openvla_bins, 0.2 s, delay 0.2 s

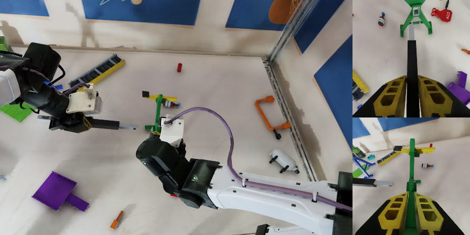R -47 49 639, -25 -45 86, 95 7 31, 10. L -240 13 631, 42 41 81, 8 87 -49, 18. Camera 699, 12 -53 -84

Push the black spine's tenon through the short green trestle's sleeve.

128 128 128 128 128 128 0 128 128 128 128 127 129 13
